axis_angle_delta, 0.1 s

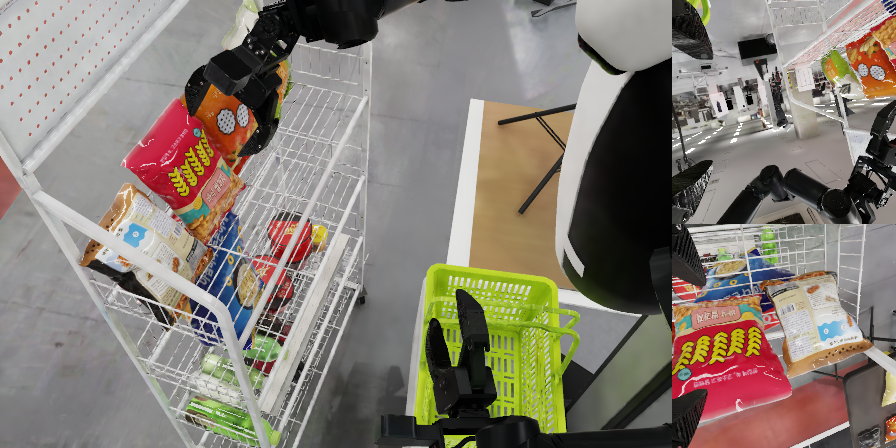R 597 -163 228, 52 18 -84, 82 -39 43, 96. L 201 41 157, 21 -97 8, -25 3 97, 96. Camera 302 509 923, 8 -60 -79, -99 -13 0

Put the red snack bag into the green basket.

right position: 4.1 -1.0 -0.1; rotation: -0.81 0.35 0.47 10.5
